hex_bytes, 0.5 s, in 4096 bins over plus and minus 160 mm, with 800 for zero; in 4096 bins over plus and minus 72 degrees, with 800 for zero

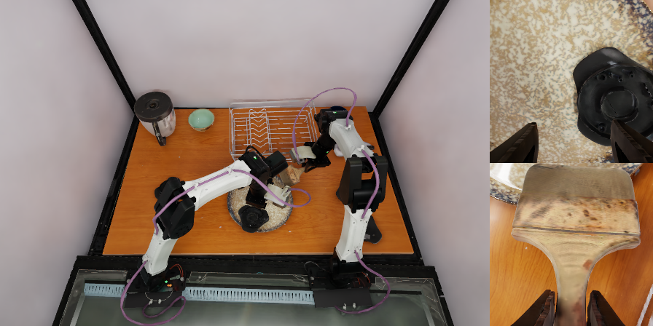R 213 859 526, -32 94 -12, -28 3 96, 18. L 38 870 400, 10 99 4, -35 7 -93, 46. Camera 967, -2 84 54, 100 2 0

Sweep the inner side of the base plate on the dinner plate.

800800800800800800FFF80D7FB80380B8048017A7
